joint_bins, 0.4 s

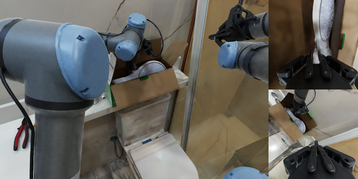R joints -97 -77 -124 -16 115 -73, 519 -390 392, 78 33 -54, 63 -35 69, 0. L joints -113 -120 -83 -54 102 50, 646 -47 164, 28 10 -95, -91 -29 -30, 25. Camera -123 -1 708, 74 -7 -67, -10 -100 0

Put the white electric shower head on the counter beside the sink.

128 128 128 128 128 128 1 127 119 142 113 119 125 134
